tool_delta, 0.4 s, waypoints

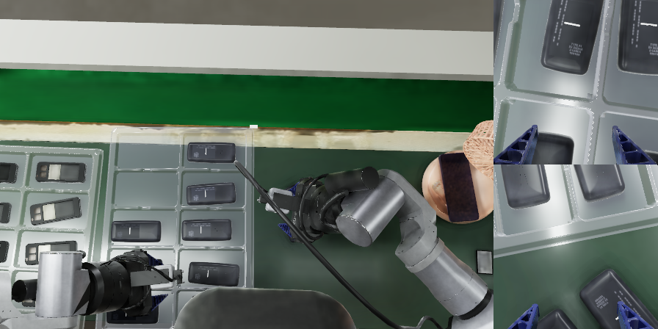R 77 1044 147, -51 86 9, 17 0 99, 57. L -173 1075 6, 49 87 7, 12 1 -99, 57. Camera 1125, 0 97 23, 100 0 0

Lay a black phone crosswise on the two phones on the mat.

R584524570510501485499 L410551458493506510500
